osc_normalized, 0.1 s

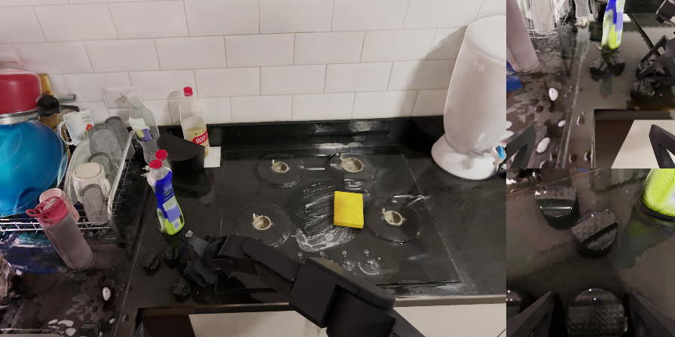R 522 195 0, 28 66 -69, 92 -39 0, 65. L 316 321 88, 94 1 -34, 1 -100 0, 99. Camera -18 25 854, 72 1 -69, -1 -100 -3

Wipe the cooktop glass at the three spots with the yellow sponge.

[0.001, 0.002, 0.001, 0.000, 0.000, 0.000, -0.31, 0.000, 0.000, 0.000, 0.000, 0.000, 0.000, -0.98]
